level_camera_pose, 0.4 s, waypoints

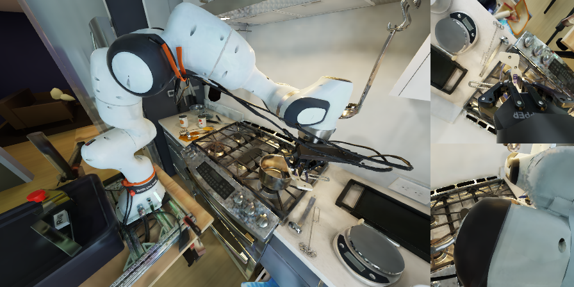R 312 421 374, 0 100 -2, -97 0 22, 20. Camera 639, -2 58 82, 100 3 0
R578605343500600498403500522020

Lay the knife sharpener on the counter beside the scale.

R589608304503600500400503505000
